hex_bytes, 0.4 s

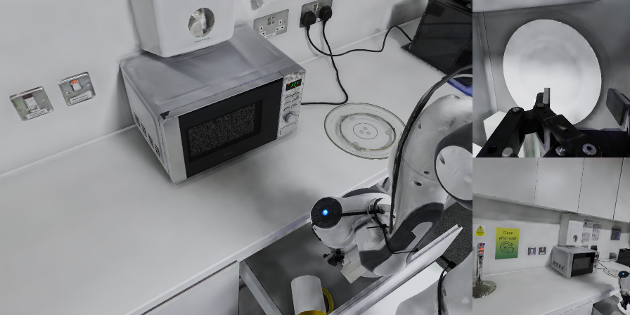R 328 979 551, 40 89 23, -76 46 -45, 65. Camera 869, 0 73 68, 100 0 0

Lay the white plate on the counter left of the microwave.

805812816800800800441
